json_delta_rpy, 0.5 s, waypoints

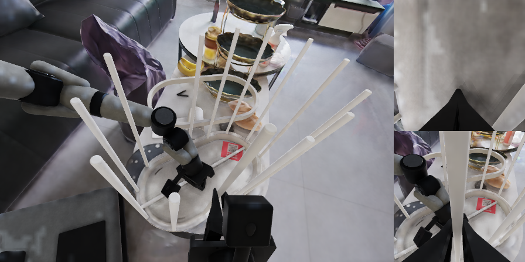R 470 -7 271, 26 89 -38, 96 -27 2, 11. L 503 79 15, 28 -44 -85, -41 75 -52, 0. Camera 382 -58 565, 25 52 -82, 95 -28 11

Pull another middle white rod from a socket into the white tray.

{"right": {"position": {"x": 0.0, "y": 0.1, "z": 0.0}, "rotation": {"roll": 0.1, "pitch": 0.0, "yaw": 0.0}, "grip": 0.06}, "left": {"position": {"x": -0.9, "y": 9.0, "z": 50.7}, "rotation": {"roll": 0.6, "pitch": 0.4, "yaw": 0.7}}}
